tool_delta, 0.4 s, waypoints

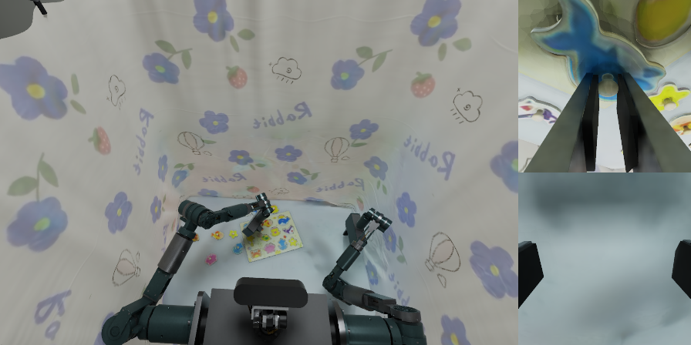R 449 1174 474, -6 100 -4, -4 -4 -100, 80. L -53 1203 570, -34 92 18, -56 -4 -83, 10. Camera 1251, 0 79 62, 100 0 0

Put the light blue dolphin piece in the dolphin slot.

R499499498500500500500 L500496507500499498490
